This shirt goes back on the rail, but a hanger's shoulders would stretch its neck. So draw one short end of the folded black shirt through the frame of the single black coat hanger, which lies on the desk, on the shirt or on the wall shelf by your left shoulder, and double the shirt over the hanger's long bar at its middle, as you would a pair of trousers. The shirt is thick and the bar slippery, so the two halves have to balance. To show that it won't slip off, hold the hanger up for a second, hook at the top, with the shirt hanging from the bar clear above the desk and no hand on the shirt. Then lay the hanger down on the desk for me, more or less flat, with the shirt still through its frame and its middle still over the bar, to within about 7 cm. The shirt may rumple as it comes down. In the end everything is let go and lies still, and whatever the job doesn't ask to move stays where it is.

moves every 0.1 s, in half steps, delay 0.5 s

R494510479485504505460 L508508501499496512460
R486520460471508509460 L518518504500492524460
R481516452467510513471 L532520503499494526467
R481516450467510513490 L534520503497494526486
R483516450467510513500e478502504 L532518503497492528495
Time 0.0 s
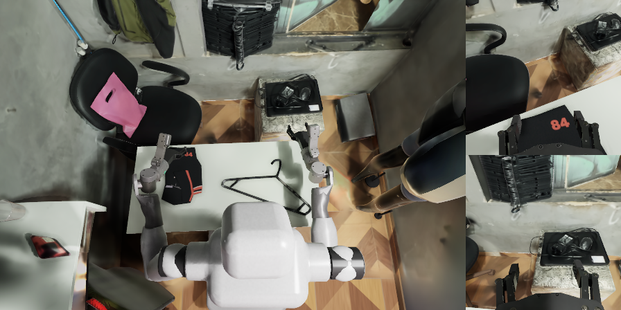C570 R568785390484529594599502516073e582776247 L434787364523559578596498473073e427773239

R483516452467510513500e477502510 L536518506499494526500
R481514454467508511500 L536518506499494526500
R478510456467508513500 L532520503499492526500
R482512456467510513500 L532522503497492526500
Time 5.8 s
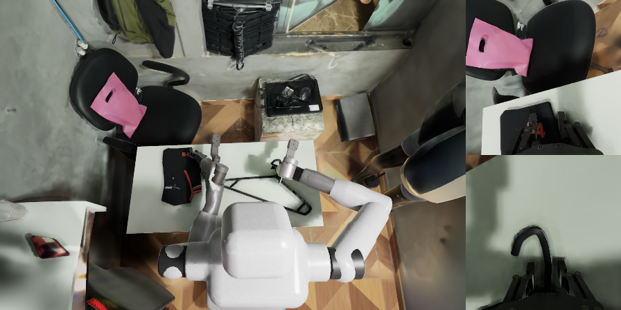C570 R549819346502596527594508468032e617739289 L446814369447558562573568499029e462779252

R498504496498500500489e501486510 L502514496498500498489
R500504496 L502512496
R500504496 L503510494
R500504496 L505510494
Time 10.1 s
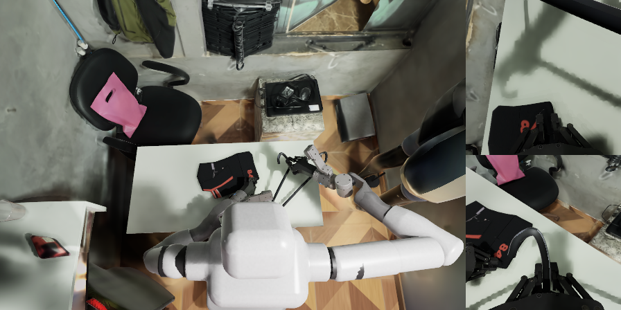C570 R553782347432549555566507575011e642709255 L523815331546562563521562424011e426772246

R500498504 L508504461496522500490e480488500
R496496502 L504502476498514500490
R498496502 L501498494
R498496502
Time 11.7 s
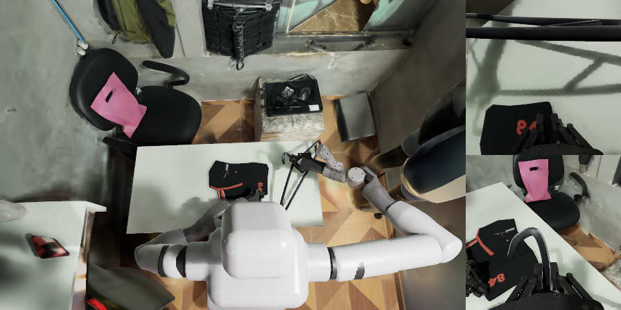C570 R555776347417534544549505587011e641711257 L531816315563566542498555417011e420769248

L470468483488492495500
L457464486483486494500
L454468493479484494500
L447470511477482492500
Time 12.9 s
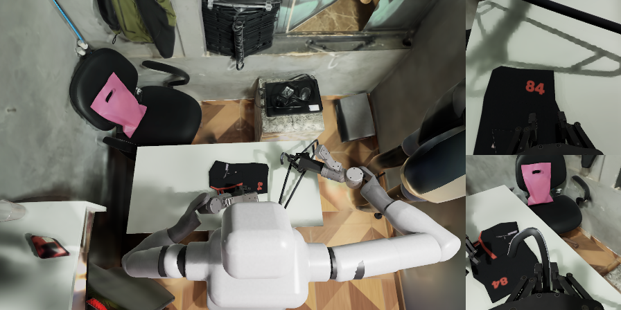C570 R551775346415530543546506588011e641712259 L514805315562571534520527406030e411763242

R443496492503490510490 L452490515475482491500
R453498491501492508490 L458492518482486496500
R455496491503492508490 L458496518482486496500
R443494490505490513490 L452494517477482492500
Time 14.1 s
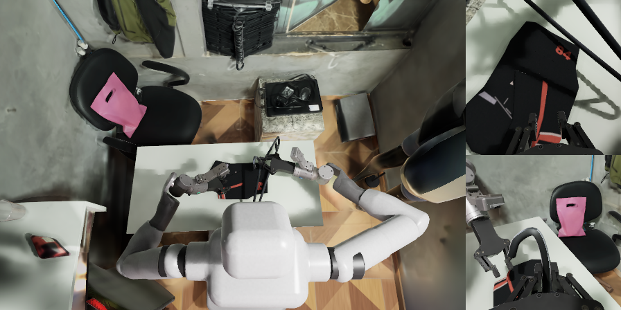C570 R519771341404508527527507596011e632726275 L489800323564575520548482414030e409760242

R442500498503494508490 L454500515477484492500
R450500495501494506490 L460502516482486496500e482482514
R452502497503494506490 L462500516483486494500e480480514
R442502500505492509490 L452506513477482494500
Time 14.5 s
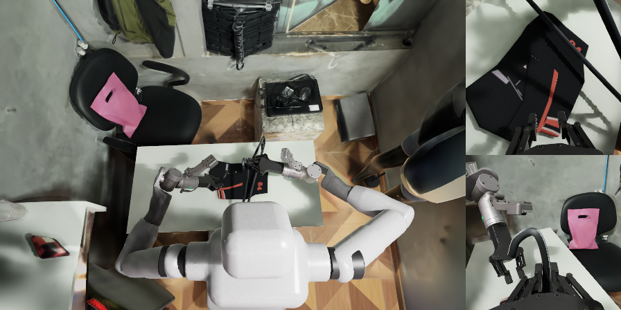C570 R508769340402500521521507598011e627732281 L481800325565574516555468423030e408759243

R450500497503494506490 L460504514482486496500
R452502497501494506490e463532512 L462500514483486494500
R442502498503492508490e450538515 L454500515475484491500
R452502497501494506490 L454508513480488498500
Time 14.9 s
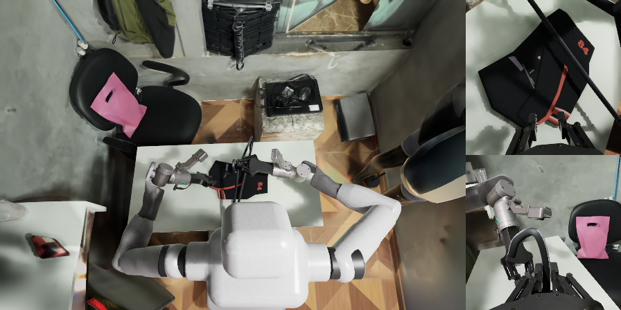C570 R498769339401495516516507598011e620737286 L474800328567573512560455433030e406757246

R452502499503496506490 L456508514482486498500
R442502500503494508490 L457504512477482492500
R450500495501494508490 L457506512482486498500
R454502499503494506490 L456506514480486498500e479456528
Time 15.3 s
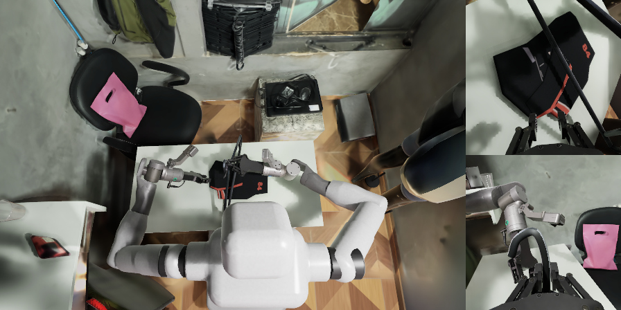C570 R487769338401489511511505599011e613742290 L467801330571570508563443448030e402753249

R450506501503494506490 L456504514475484493500
R456502498501494506490 L456508514482488498500
R468506501 L477510510484490496500
R470508503502500502490 L487514505483488494500
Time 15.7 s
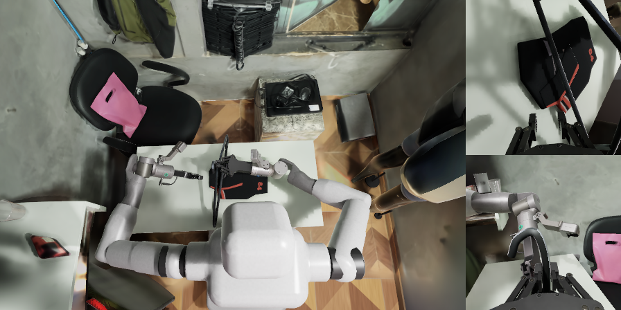C570 R476769337402484506506504600011e602748293 L458802332573569505565434463030e396744254

R468506501e464518498 L485516505482488496500
R480506500502498502490e476514496 L490510503488492497500
R486506503 L498512504490494499500
R486506503 L504514502490492497500
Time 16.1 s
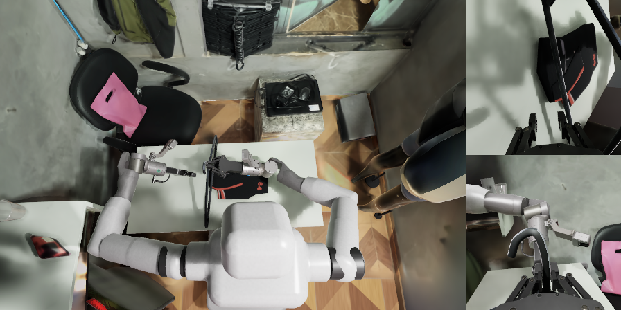C570 R467769337402479502502503600011e593751295 L451803334575566502565427479030e393737259

R486504501 L504514500490494497500
R488506501 L508514499490494497500
R488506501502498500490 L510512501492494497500
R486506501 L508512499492496497500
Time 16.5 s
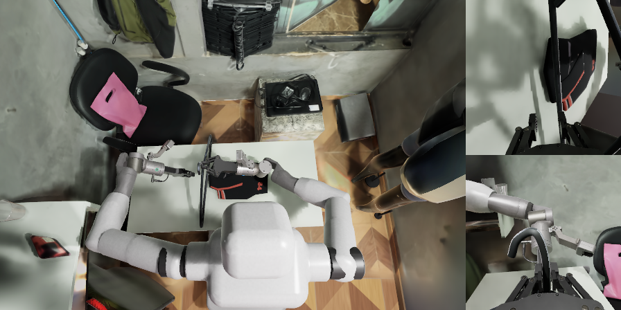C570 R462770337402478501501502600011e587753295 L450805335577564501564423491030e393734262

R488506501 L508510499492496497500
R496504502 L506506501
L504502500
L504500500
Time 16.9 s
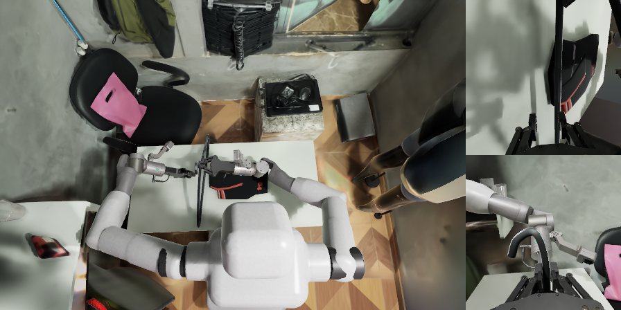C570 R459770337403477501500502600011e584754296 L450808335578563500563422500030e393734264

L504500500
L504498502
L504498502
L504500500
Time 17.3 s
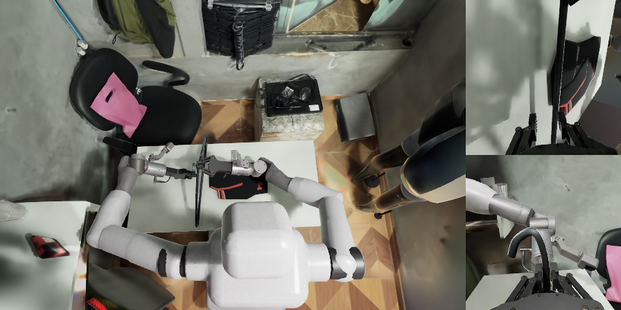C570 R457771337403477500500502600011e582754296 L450810335578562500562422504030e394734266

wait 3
R502516502498500502490 L512502499500500498479
R504532504496502502490 L524504500500500496479
R502538502 L530506499501500494485
R500532500 L530506499e503494512
R500518500 L528506499500502496500e501490514
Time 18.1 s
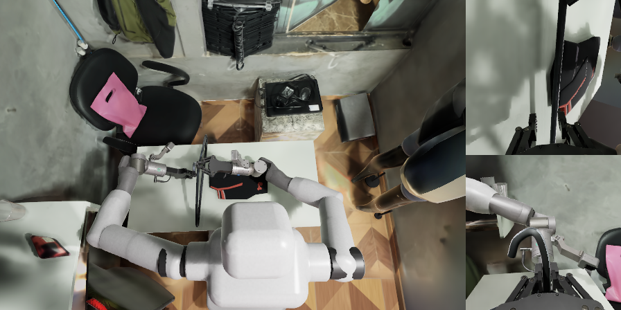C570 R457771337403477500500502600011e582755296 L451809335579562500562421504030e394734266

R500506502 L524506498500502498500
L524504502
L526502499
L524502498
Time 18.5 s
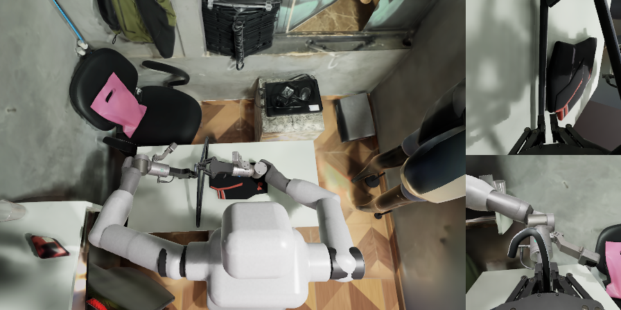C570 R458777337403477501500503600011e580756295 L456810335581559500559419504007e395735266

L516500500e499488512
L514500499e499484512
L508500501
L508498501
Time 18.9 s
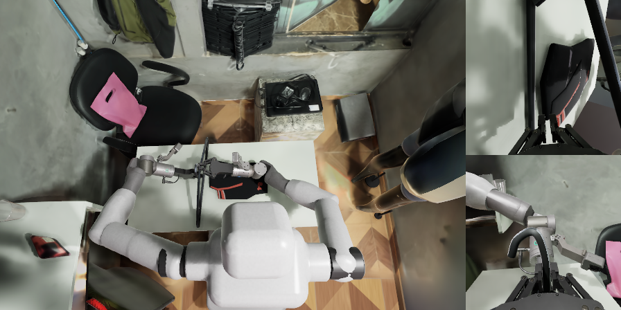C570 R458778337403476501500503600011e578757294 L461811335582558500558419504007e395734268

L512498501
L512498501
L508500501
Le499490508
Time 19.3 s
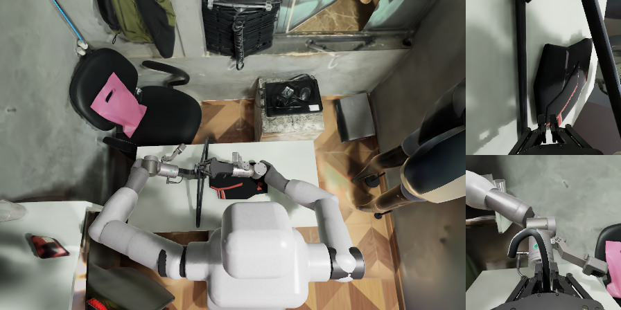C570 R458778337403476501501503600011e578757294 L465812335582557500557418504007e395733270

Le499490508
hold
L496498502
L496498502
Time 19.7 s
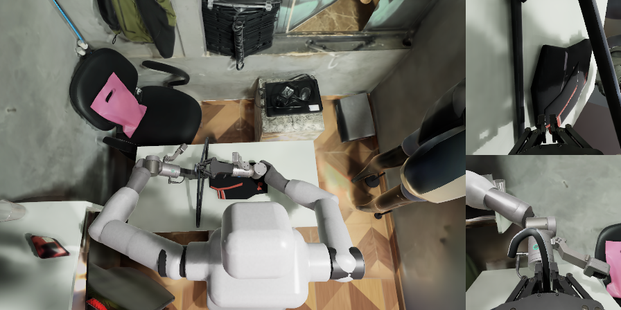C570 R458778337403476501501503600011e578757294 L466812335582558500558418504007e395733270

hold
hold
hold
L500500500500500502522
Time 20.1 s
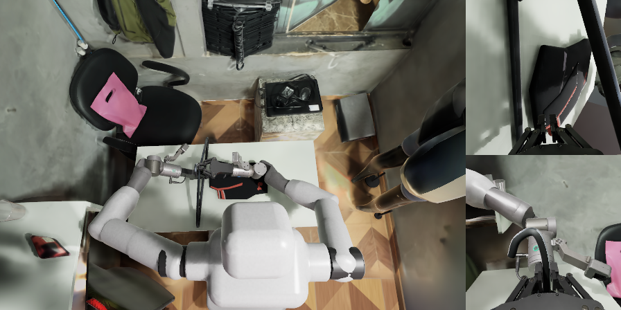C570 R458778337403476501501503600011e578757294 L467812335582558500558418504007e395732271

L502502500500500504522
L508506501499500512516
L510508499500500516500
L512504499501502514500
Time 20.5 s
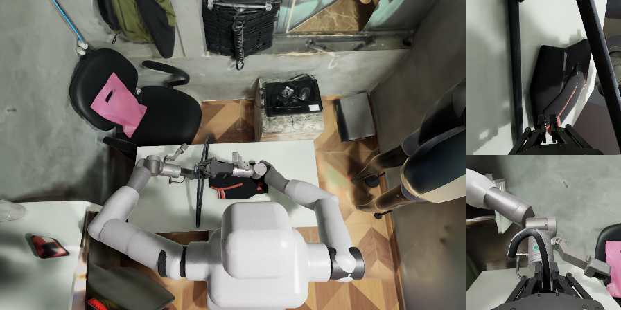C570 R458778337403476501501503600011e578757294 L467812335582558500558418504007e395732271

L510506499498502516500e499484514
L512508501498500518500e500482516
L512506499500502518500
L508502499501502510500
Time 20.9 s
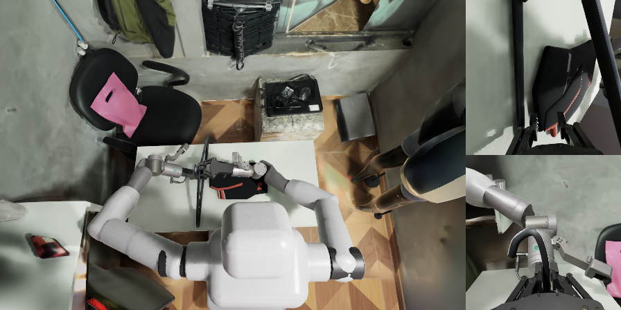C570 R458778337403476501501503600011e578757294 L468813335578562500562422505028e395732271

L506498499
L504500498
hold
L502506500498500498472
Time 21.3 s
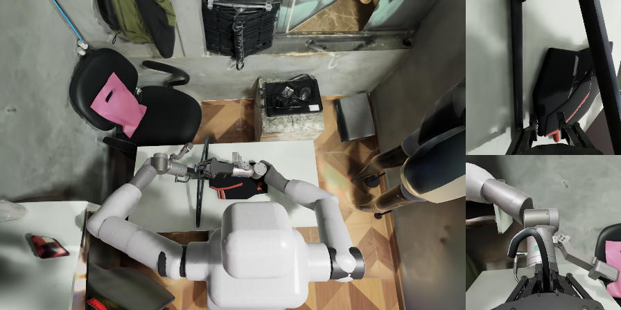C570 R458778337403476501501503600011e578757294 L469814335570572499571430505028e395729273

L502510500498500498472
L502514498500500500483
L502516496500500502491
L500512496500502502491
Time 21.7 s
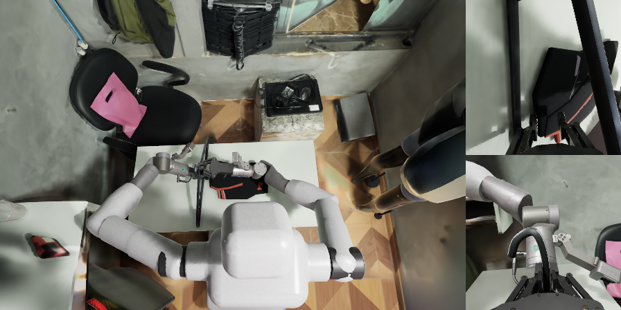C570 R458778337403476501501503600011e578757294 L470814335568573499573432504028e395729273

L500510496498502502492
L498508496
L498508496
L498506496
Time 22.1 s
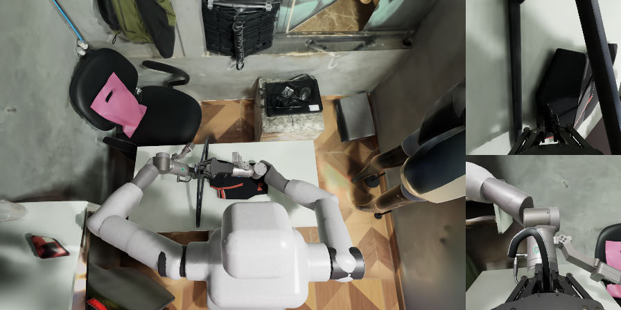C570 R458778337403476501501503600011e578757294 L470815335569573500572431505010e395729274

L498506496
L498506496
L498504496
L498504496
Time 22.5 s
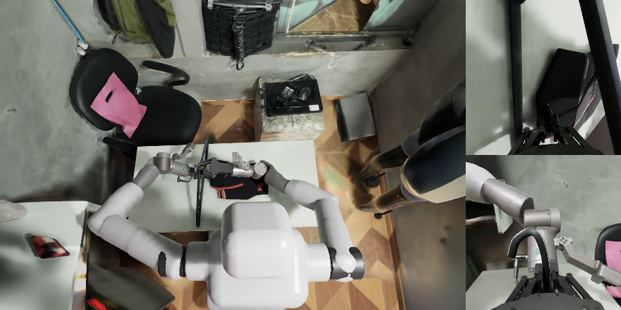C570 R458778337403476501501503600011e578757294 L470816335569573499573432505010e396730274

L500502498
L500502498
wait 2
R500496500 L496484500501500490492
R500490498 L492466499500500480492
R500492498 L485464507500498476492
R500492498 L484470514503496474492
R498492498 L483478512500496478492
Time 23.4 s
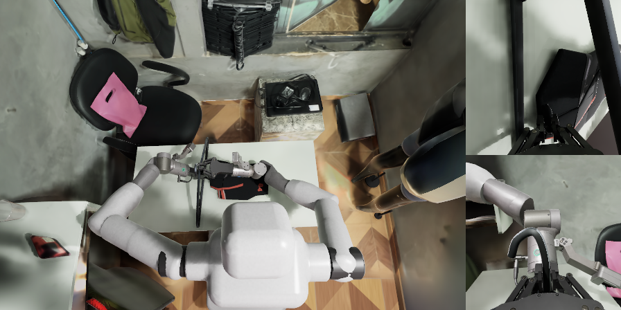C570 R458778337403476501501503600011e578757294 L470816335568573499573432505010e396730274

R498492498 L481480512500496482492
R498492498 L468480515503498492492e496484504
R498492498 L454482515e494476503
R498492498 L436494518503498510492
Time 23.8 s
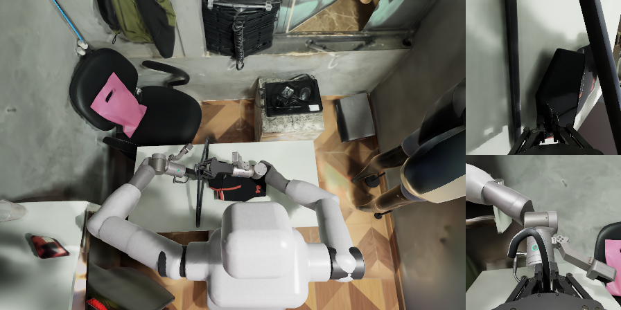C570 R458778337403477502501504600011e579757294 L469813334577564497564423504010e395730273

R498494498 L428506519504496521492
R500494500 L456500516505498513492
R500494500 L458492514503498510492
R500494500 L444494514503498512492
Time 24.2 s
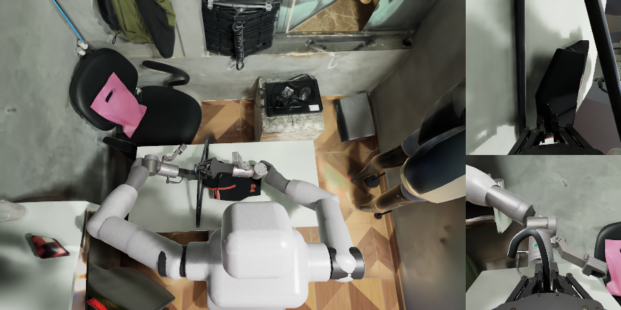C570 R458778337403477502501504600011e579757294 L464811333582557497557418505010e395729272

L428492517505498515492
L438488518503498510492
L456488516503498506492e497478506
L464490514e499480508
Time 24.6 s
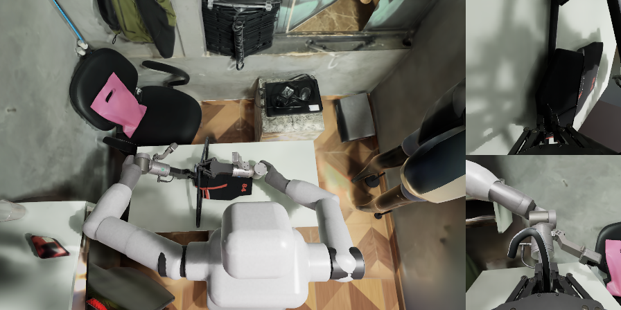C570 R458778337403477502501504600011e579757294 L452813335575566497566425505010e393726272

L466490515
L468490515
L478490514
L489490513
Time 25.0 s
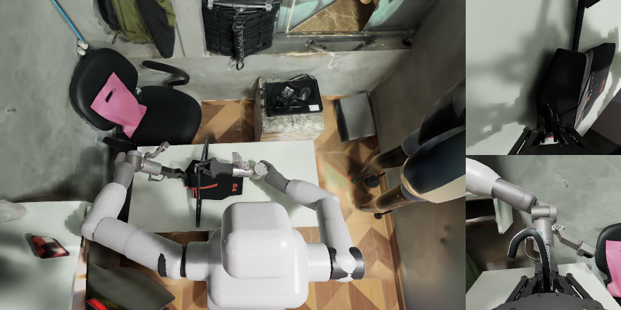C570 R458777337403477501501504600011e579757294 L440814335569573497573432505010e393724271

L493492513
L493492513
L491492513e503486514
L491492513e503484514
